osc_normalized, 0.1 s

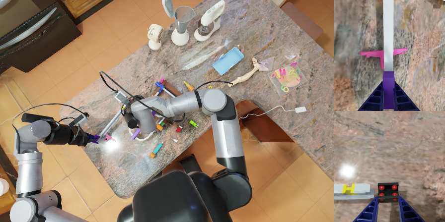R 480 -1 78, 53 20 -82, 43 -90 6, 27. L 392 239 77, -24 -45 -86, -82 -38 42, 14. Camera 223 -84 960, 15 -7 -99, -43 -90 0

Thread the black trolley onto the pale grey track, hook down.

[0.000, 0.000, 0.000, 0.000, 0.000, 0.000, 1.00, 0.000, 0.000, 0.000, 0.000, 0.000, 0.000, 1.00]
